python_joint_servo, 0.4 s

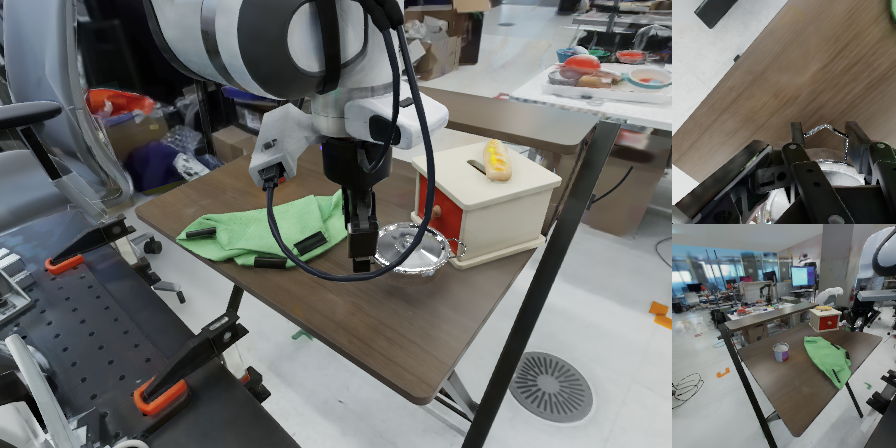R joints -21 37 9 -121 -15 158 40, 546 -104 69, -2 0 -100, 64 77 -1, 36. Camera 275 -385 393, 53 62 -58, 73 -68 -6
arm.servo_j([-0.369, 0.649, 0.153, -2.120, -0.263, 2.751, 0.694])
arm.gripper.move(0.036)

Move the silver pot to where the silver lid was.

arm.servo_j([-0.374, 0.739, 0.125, -2.059, -0.276, 2.795, 0.674])
arm.gripper.move(0.000)
